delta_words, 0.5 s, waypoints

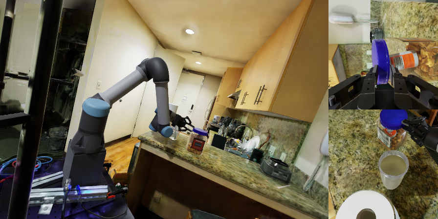R 272 201 1001, 97 26 2, -26 97 -1, 22. Camera 368, 4 12 99, 96 -28 0

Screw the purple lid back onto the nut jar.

R left 2 down 1 away 21 cw 16 close 22
